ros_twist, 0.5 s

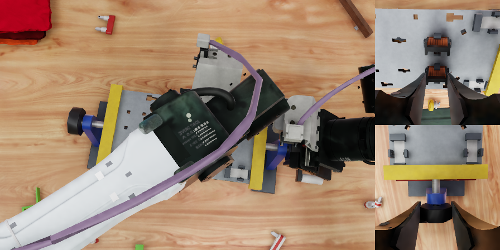R 269 -161 116, 10 70 -71, 99 -13 1, 44. L 271 -18 137, 37 -2 -93, -13 -99 -3, 29. Camera 148 -1 755, 24 0 -97, 0 -100 0

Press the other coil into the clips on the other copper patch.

right_twist: {linear: {x: 0.000, y: 0.000, z: 0.000}, angular: {x: 0.00, y: 0.00, z: 0.00}}
right_gripper: {position: 0.000}
left_twist: {linear: {x: 0.001, y: -0.009, z: 0.015}, angular: {x: -0.01, y: -0.01, z: -0.01}}
left_gripper: {position: 0.046}
